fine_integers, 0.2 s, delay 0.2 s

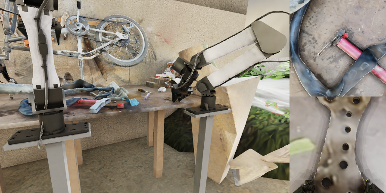R 176 -259 17, 53 5 -84, 11 -99 1, 43. L 274 355 303, 48 -1 -88, 2 -100 2, 94. Camera -476 202 207, 90 -37 -22, -38 -93 0
17600,-25904,1749,-29943,-1732,-8697,4263,27395,35515,30295,30314,370,7773,9400

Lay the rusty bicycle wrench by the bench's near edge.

18088,-25793,1724,-29697,-1454,-9167,0,27392,35512,30301,30312,369,7775,9400
